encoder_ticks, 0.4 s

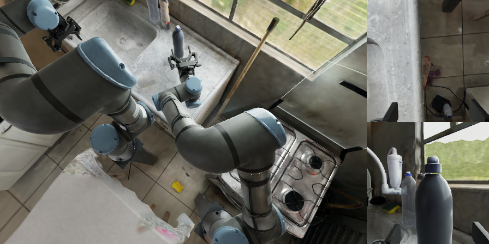R joints -28 -135 -87 -133 -78 179, 572 369 1040, 64 76 8, 77 -64 -1, 87. L joints -11 -84 -110 -74 90 -190, 220 705 1143, 1 2 -100, -100 3 -1, 88. Camera 91 -25 1821, 22 17 -96, 61 -79 0
1726,514,1053,536,1157,4086,87,1920,1091,796,1202,3069,-118,88

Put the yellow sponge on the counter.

1728,528,1036,542,1160,4085,88,1920,1091,796,1202,3069,-118,88
